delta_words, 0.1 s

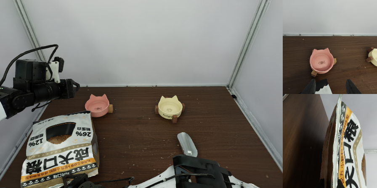R -261 601 271, -82 21 54, -9 -97 24, 19. L -269 389 529, 27 46 84, 96 -19 -20, 44. Camera 669, 0 63 78, 100 0 0

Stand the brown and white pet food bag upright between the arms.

R right 5 up 58 near 1 tipnear 9 tipright 3 close 19 L right 0 tipaway 0 close 1
